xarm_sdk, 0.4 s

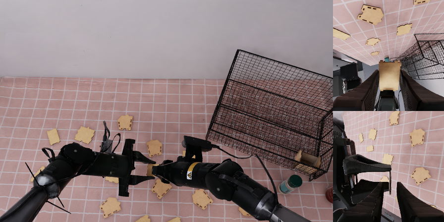R 242 16 186, 26 59 -76, 8 -80 -60, 21. L 253 50 161, 8 -80 -60, 97 -8 24, 32. Camera 18 8 939, 47 0 -88, 0 -100 1
right.set_servo_cartesian([242.0, 16.5, 186.1, -141.9, -15.0, -5.6])
right.set_gripper_position(177)
left.set_servo_cartesian([253.0, 49.8, 160.8, 158.1, 49.7, 68.0])
left.set_gripper_position(271)

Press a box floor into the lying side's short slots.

right.set_servo_cartesian([247.4, 28.8, 176.0, -141.5, -15.2, -5.7])
right.set_gripper_position(173)
left.set_servo_cartesian([252.9, 49.7, 160.7, 157.9, 49.7, 67.9])
left.set_gripper_position(177)
